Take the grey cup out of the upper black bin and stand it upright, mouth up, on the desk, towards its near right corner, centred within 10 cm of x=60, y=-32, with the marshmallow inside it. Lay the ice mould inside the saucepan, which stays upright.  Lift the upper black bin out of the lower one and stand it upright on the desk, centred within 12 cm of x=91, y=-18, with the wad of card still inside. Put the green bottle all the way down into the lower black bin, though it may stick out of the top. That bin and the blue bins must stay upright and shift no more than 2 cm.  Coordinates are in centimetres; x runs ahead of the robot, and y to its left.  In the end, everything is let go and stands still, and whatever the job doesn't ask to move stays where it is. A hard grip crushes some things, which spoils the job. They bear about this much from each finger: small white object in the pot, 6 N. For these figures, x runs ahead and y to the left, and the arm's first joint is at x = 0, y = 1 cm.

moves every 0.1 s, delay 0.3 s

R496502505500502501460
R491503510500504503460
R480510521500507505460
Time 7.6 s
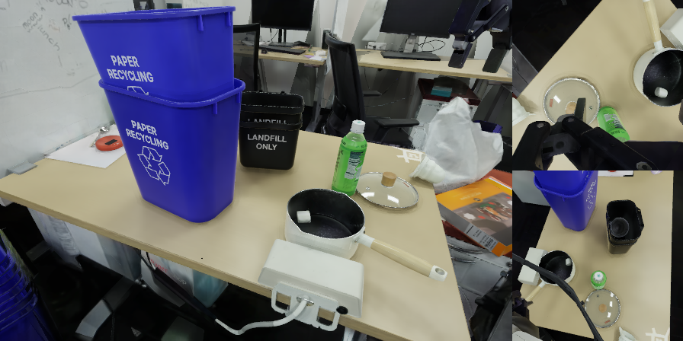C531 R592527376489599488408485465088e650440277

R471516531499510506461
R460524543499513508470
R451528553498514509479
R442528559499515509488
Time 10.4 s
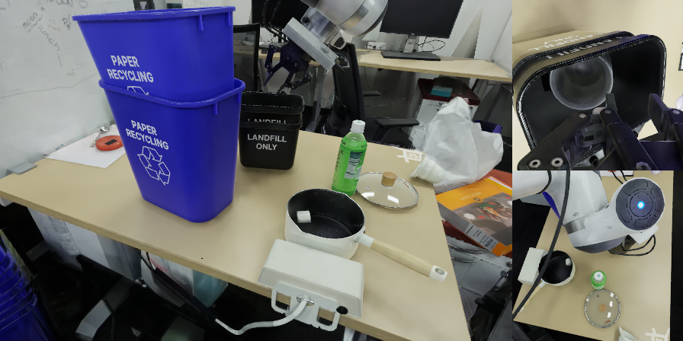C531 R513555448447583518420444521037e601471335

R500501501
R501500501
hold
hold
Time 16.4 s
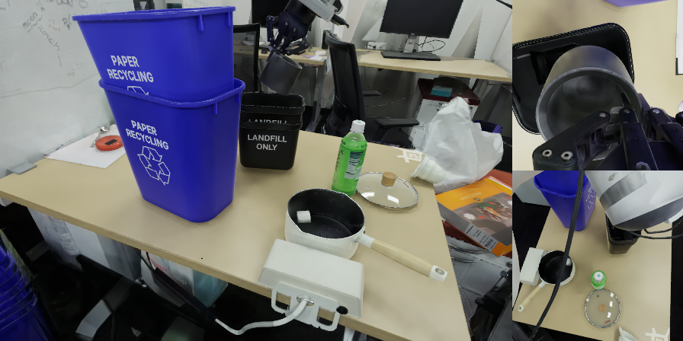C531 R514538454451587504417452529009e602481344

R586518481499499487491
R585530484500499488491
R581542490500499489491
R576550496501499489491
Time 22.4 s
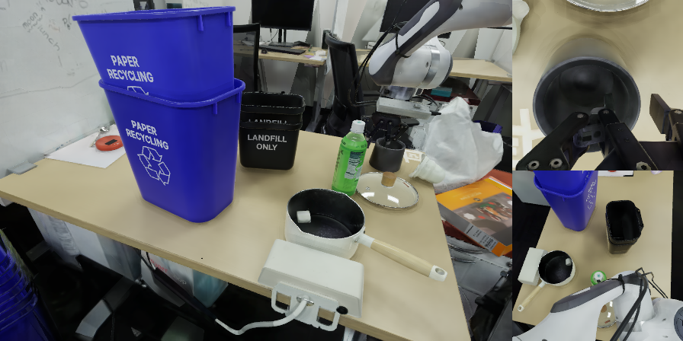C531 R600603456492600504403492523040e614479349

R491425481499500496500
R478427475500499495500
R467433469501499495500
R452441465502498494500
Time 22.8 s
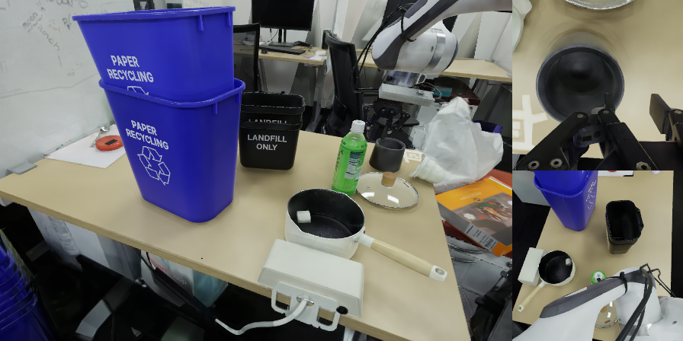C531 R598592457491599504403490522040e615475347

R443446464504498493500
R434454469504498493500
R428460475505498493500
R427468482504498493500
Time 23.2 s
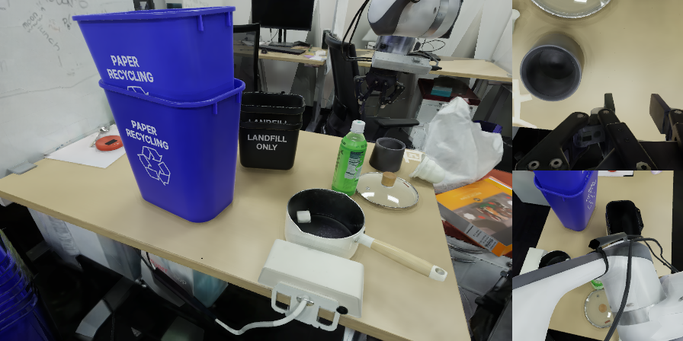C531 R584572454492599508402490517040e613466338

R426473489504498493500
R433480494504499493500
R438487498504500494500
R454493501503501495500
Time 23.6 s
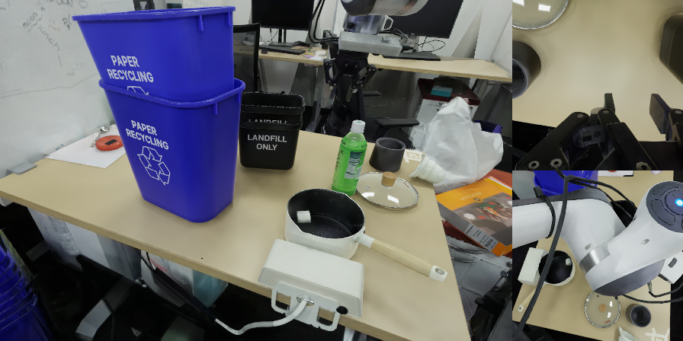C531 R559560448494599513401492511040e607464332

R467496501502501496500
R485498503501502496500
R497498502501503496500
R503498501500503496500
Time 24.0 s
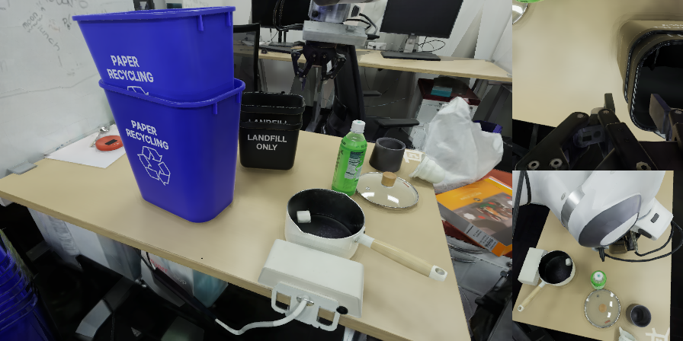C531 R539555446494598517401493507040e600467331

R505499500500503496500
R506499499500503496500
R506499499500503496500
R505499499500502496500
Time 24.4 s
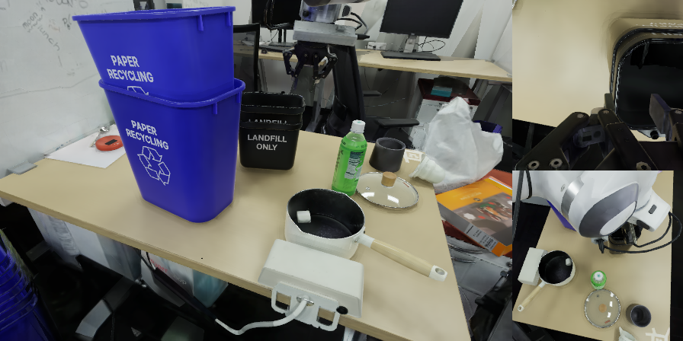C531 R535554446494598517400493507040e598470332

R503499500500502497500
hold
hold
hold
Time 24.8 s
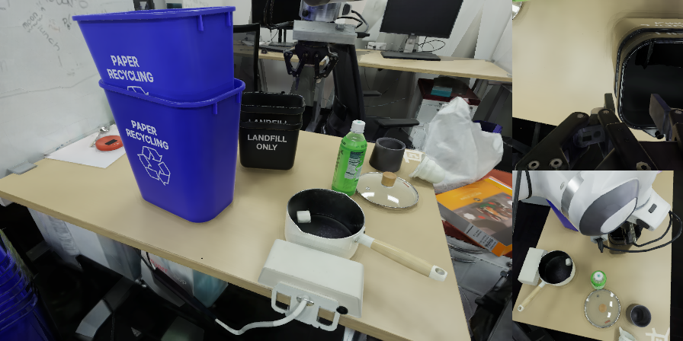C531 R536554446497598517400495509040e598470332

hold
hold
hold
hold
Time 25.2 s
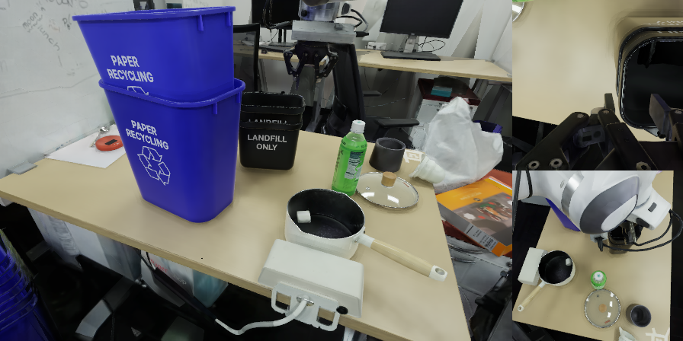C531 R536554446498599517401497510040e598471332

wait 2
R499508503501499501500
R498516506
R497528508
R495536511
R497538510
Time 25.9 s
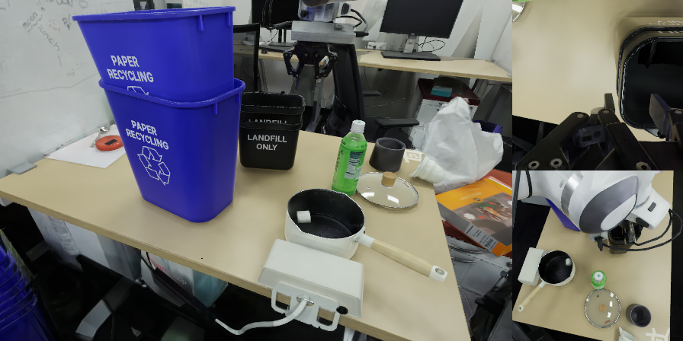C531 R536555446499598517400497510040e597471332

R499536509500500502500
R499523507500500503488
R498511505500500503488
R496502504501500504491
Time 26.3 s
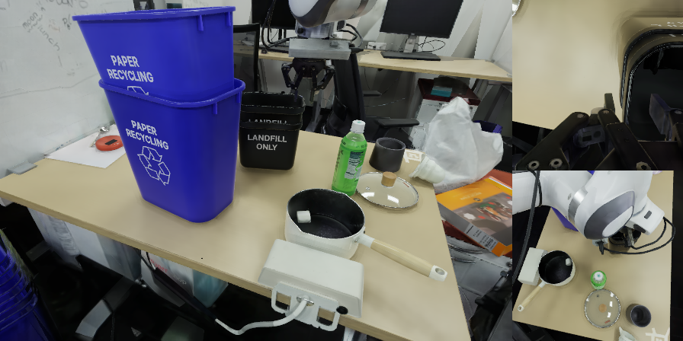C531 R536564448501598517400499509040e595475334

R495498504501500504500
R495498503500500504500
R495499503500500504500
R496500502500500504500
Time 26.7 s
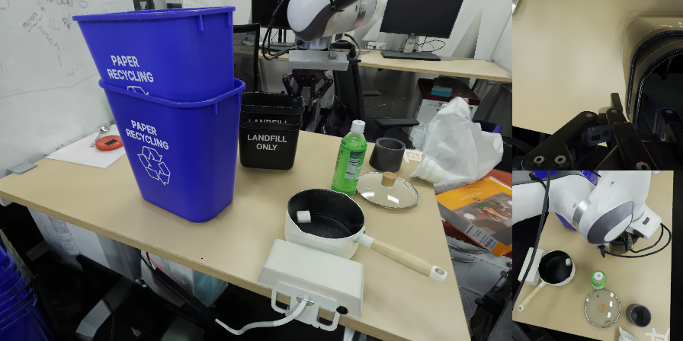C531 R537569448502598517400500509028e595477335

R497501501500499503500
R498501499
R499501498
R500501498499498500472
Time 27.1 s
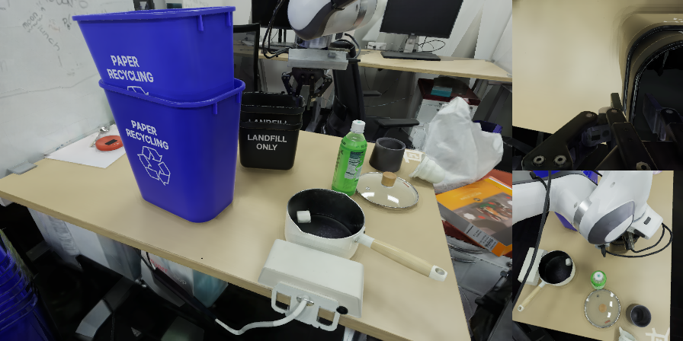C531 R536568449500598518401498510028e595477335

R501501498499499500472
R501501498500499500475
R501500498500500500485
R501500498500500500494
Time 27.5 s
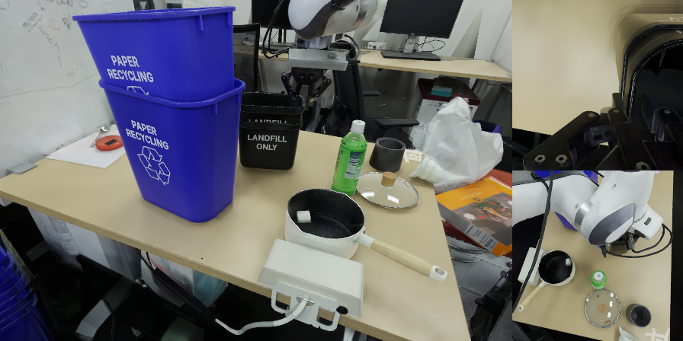C531 R536568450498598518401496509021e595477336

R501500498
R501500498
R501500498
R501500498
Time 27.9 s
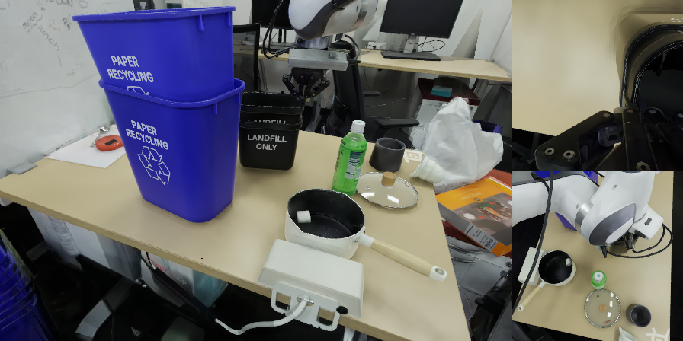C531 R536568450498598518400496509004e595477336

R501500498
R501500498
R501500498
R502492498
R502484498499500498497
R502473498
R502462498
R501452499
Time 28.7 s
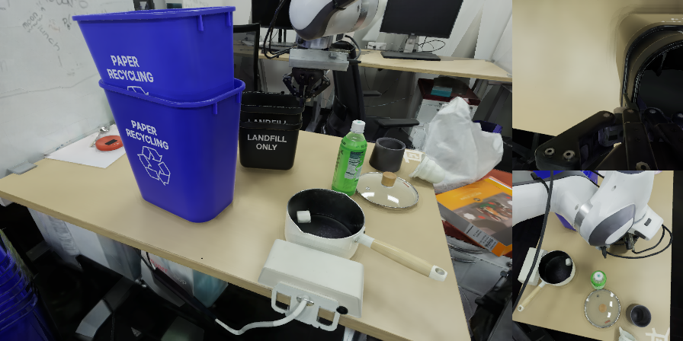C531 R536568449498598518401496509004e596476336

R501447501
R502446503
R503446504
R503447505501500497497
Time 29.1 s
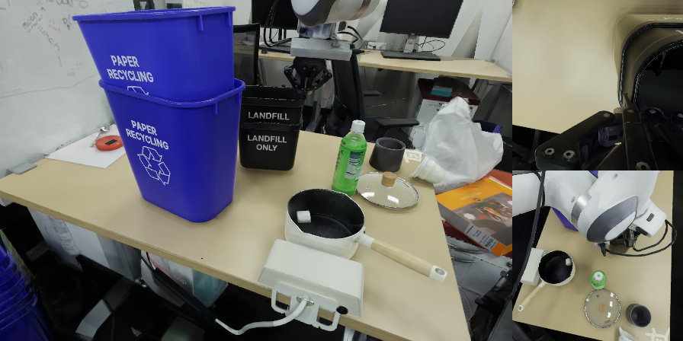C531 R536561448497599517401495509004e597474334

R503447506501500497497
R505445507501501497497
R507444509502501497497
R519449510501503497497
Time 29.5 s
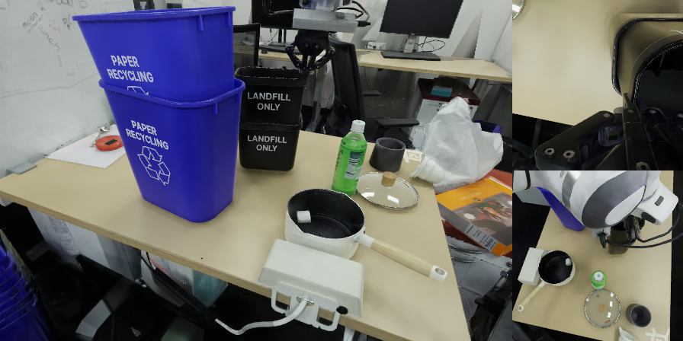C531 R535548447496599516401495509004e599470333

R531455510501505497497
R550465517501509497497
R565472523502511497497
R579483525502514498497
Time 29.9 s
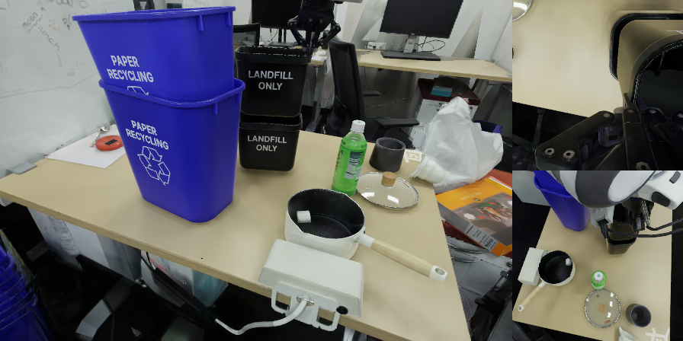C531 R537534447496599516401494510004e601469332

R586492523501515498497
R578503523501516498497
R566510524501517498497
R543514525502517499497
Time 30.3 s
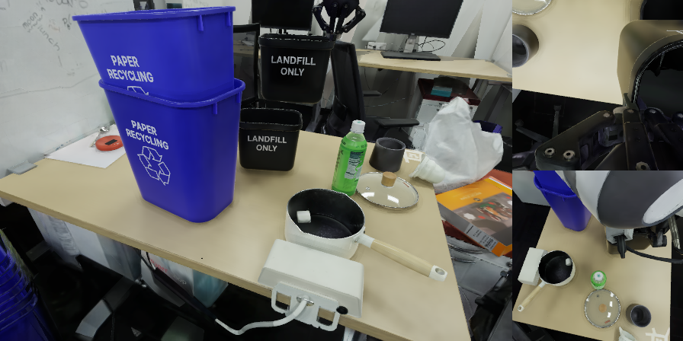C531 R555528454498599517402495519004e606465333

R525515526502517499497
R500520527502516499497
R483526528501515499497
R467538533502515499497
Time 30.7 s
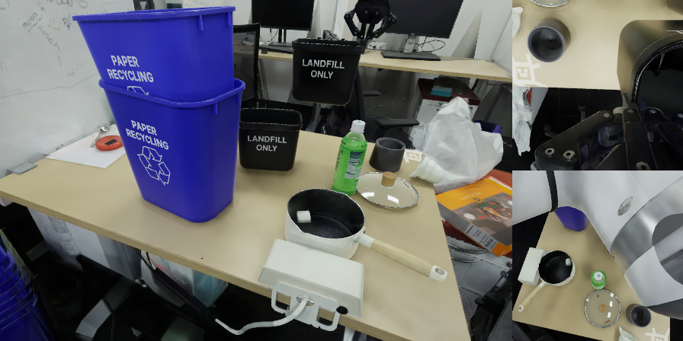C531 R575532460501599516406496534004e611464335

R457548536502515499497
R457561536503513499497
R460569535504510499497
R472569529504507499497
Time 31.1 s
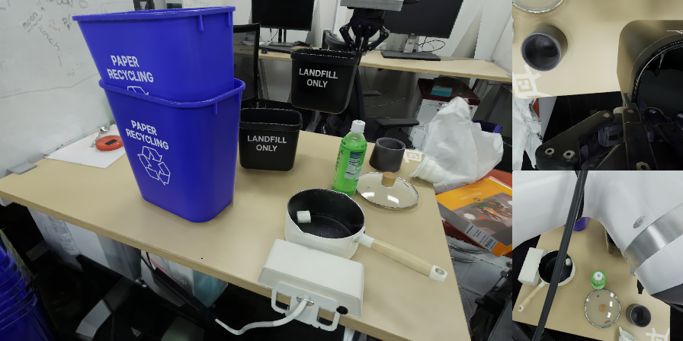C531 R573542464503599515411496546004e608470339

R482565522503506499497
R490548517502504499497
R494532513502503499497
R494512513502502500497
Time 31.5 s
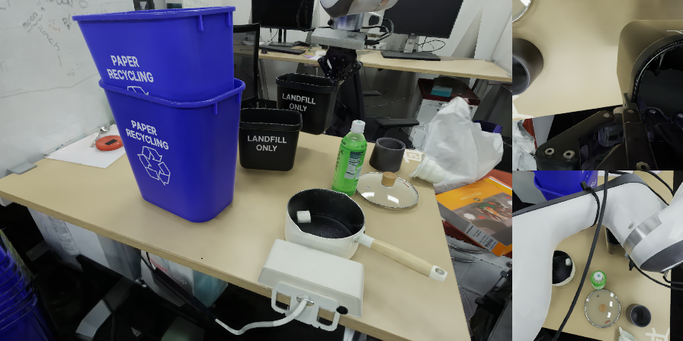C531 R563564469505599515415497552004e602485347

R494500512503502500497
R493493512503502501497
R493492511503502501497
R494494510502502501497
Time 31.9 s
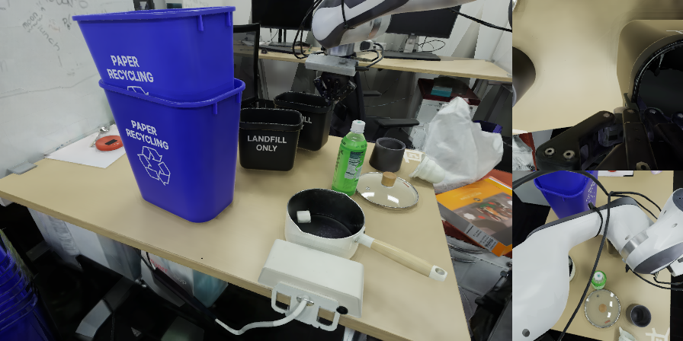C531 R563576470507599514415498553004e600492349

R495494509
R494495509
R494495507
R494494505
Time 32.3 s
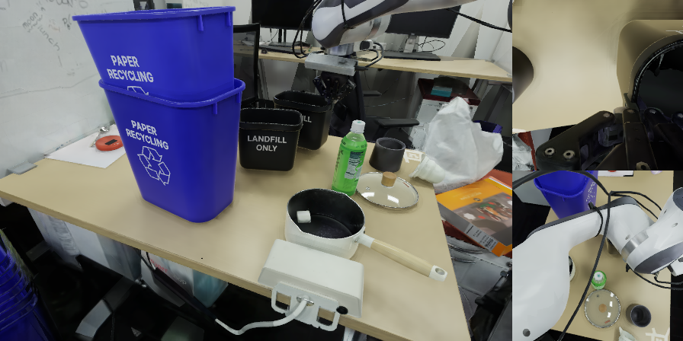C531 R563576471507599515416498554004e601492349

R495494503
R497494502
R499496500
hold
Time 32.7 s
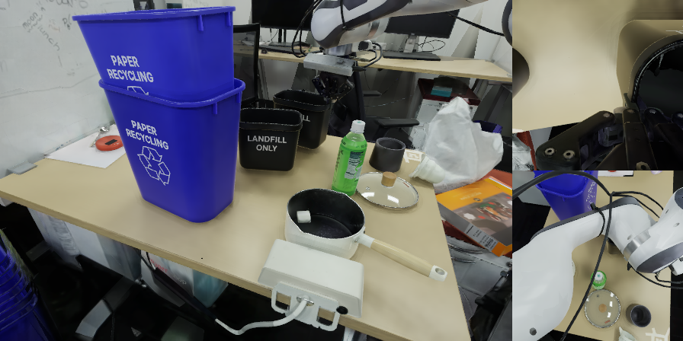C531 R562576472507598516417497555004e601494350

hold
hold
hold
R500505500501501500497
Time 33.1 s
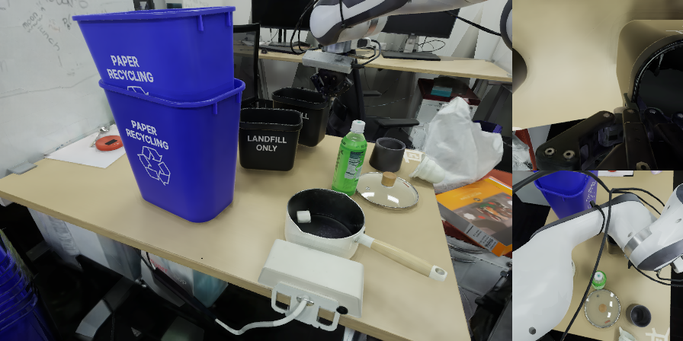C531 R561574473506598516416496555004e601495351

R499509501503503501497
R497513502503504501497
R496515502504503501497
R495515501503501501497
R495514501
R497511499
R499508499
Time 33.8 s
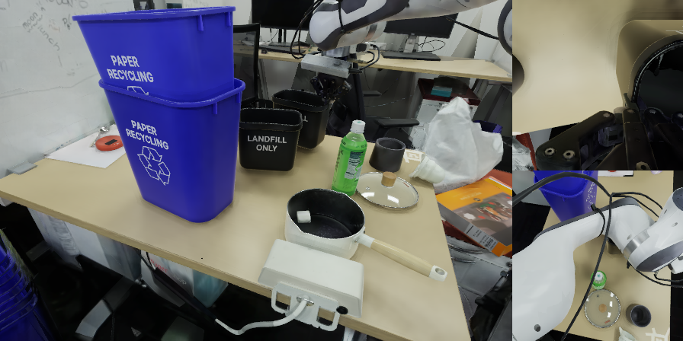C531 R561577474506598517418495557004e601496351

R500505498501500500535
R500505498501500500535
R500504498501500500533
R500504498501500500524
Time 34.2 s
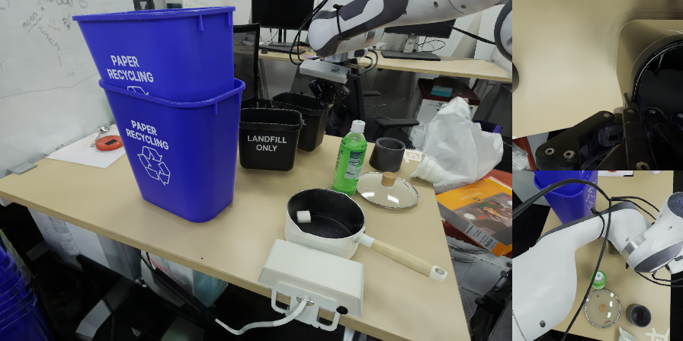C531 R561580474506598518418494557005e600497351

R500505498501500500515
R500504498501500500506
R500504497
R500503496
